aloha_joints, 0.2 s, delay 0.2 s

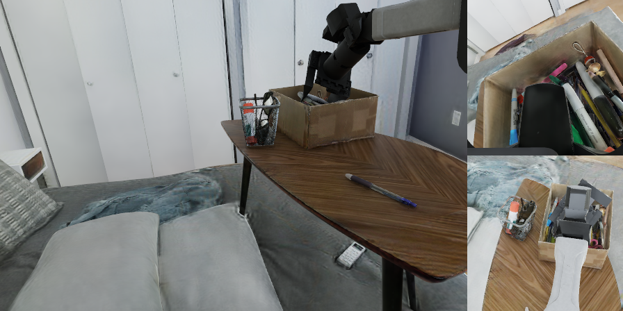R joints 0 150 142 -31 0 28, 665 24 92, 78 1 -62, -29 -88 -37, 62. Camera -58 474 304, 88 -26 -39, -31 -95 -6
[0.003, 2.610, 2.477, -0.538, -0.007, 0.490, 0.84]

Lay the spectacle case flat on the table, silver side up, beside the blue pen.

[0.003, 2.549, 2.492, -0.546, -0.007, 0.489, 0.69]
